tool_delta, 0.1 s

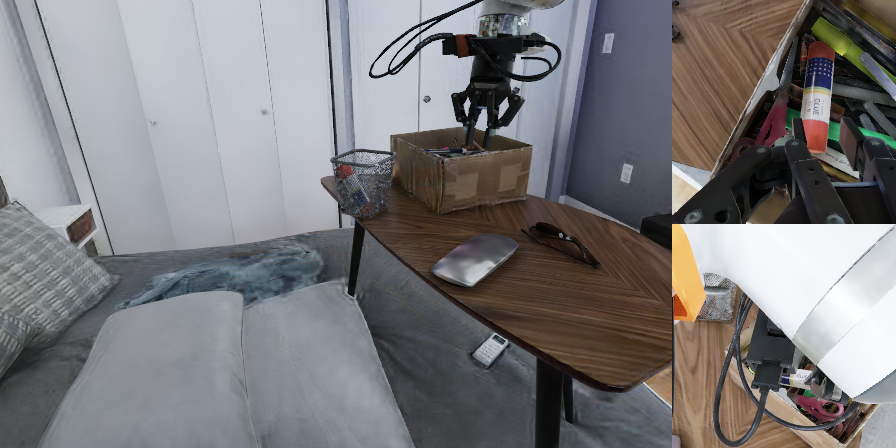R 271 197 799, -16 97 -19, -75 1 66, 32. Camera 313, -2 41 91, 100 5 0

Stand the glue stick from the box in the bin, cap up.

R498501506499501500499
